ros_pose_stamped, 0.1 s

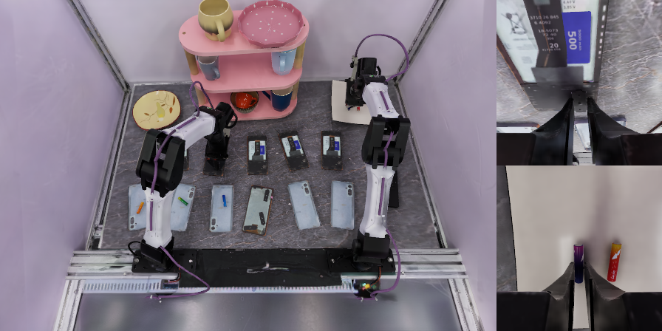R 593 -357 30, 55 -3 -84, -7 -100 -1, 9. L 334 150 20, -1 2 -100, -12 -99 -2, 13. Camera -166 -2 989, 46 4 -89, 0 -100 -4
right_pose: {position: {x: 0.5932, y: -0.3574, z: 0.0296}, orientation: {x: 0.957, y: -0.036, z: 0.287, w: 0.006}}
right_gripper: {position: 0.0090}
left_pose: {position: {x: 0.3336, y: 0.1496, z: 0.0198}, orientation: {x: -0.998, y: 0.058, z: 0.005, w: 0.009}}
left_gripper: {position: 0.0130}

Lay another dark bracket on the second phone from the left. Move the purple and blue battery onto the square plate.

right_pose: {position: {x: 0.5941, y: -0.3666, z: 0.0335}, orientation: {x: 0.955, y: -0.051, z: 0.291, w: 0.017}}
right_gripper: {position: 0.0000}
left_pose: {position: {x: 0.3365, y: 0.1447, z: 0.0248}, orientation: {x: -0.998, y: 0.058, z: -0.003, w: -0.003}}
left_gripper: {position: 0.0000}
